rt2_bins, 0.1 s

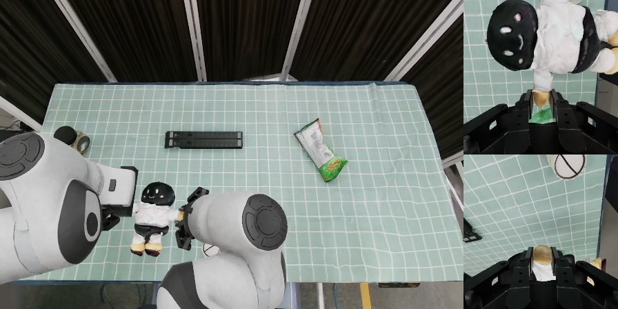R 329 101 212, 13 50 -86, -97 25 -1, 23. L 351 247 216, 0 0 -100, -100 -2 0, 22. Camera 239 -25 839, 37 2 -93, 3 -100 -1

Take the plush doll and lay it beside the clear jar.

0 128 128 128 128 128 128 254 128 128 128 128 128 128 96
